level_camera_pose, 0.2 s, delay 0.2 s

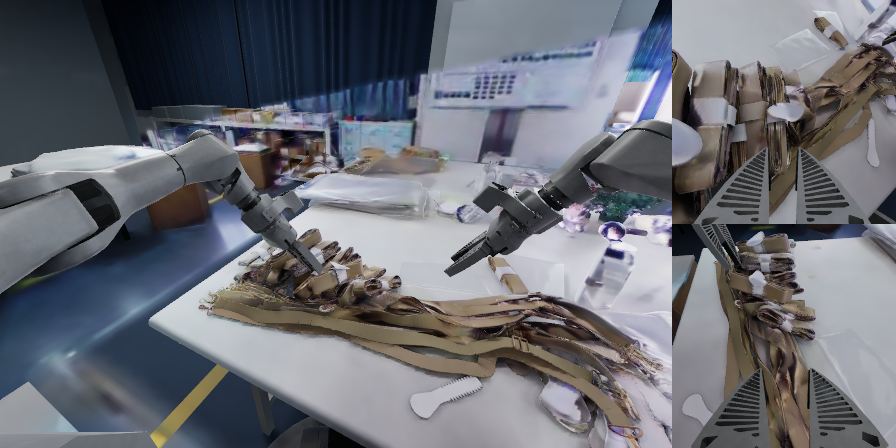R 290 396 549, -47 83 30, 55 1 84, 57. L -64 443 605, 56 82 9, 59 -32 -74, 35. Base. Camera 608, 0 46 89, 100 1 0
R572599387453583530555501584057 L484611401556582509559468426035 B500500500

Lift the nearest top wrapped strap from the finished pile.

R572599387453583530555500583058 L485612404552585508562469428040
